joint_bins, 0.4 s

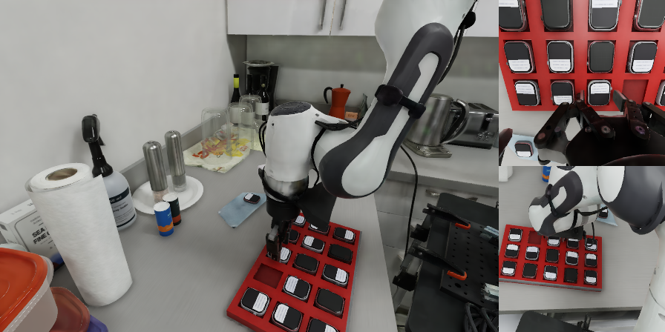R joints 19 32 10 -127 -15 157 28, 455 277 34, -2 0 -100, -24 97 0, 55. Camera 248 645 483, 56 -67 -48, -76 -65 2

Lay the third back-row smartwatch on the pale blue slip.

125 128 130 128 125 128 130 160
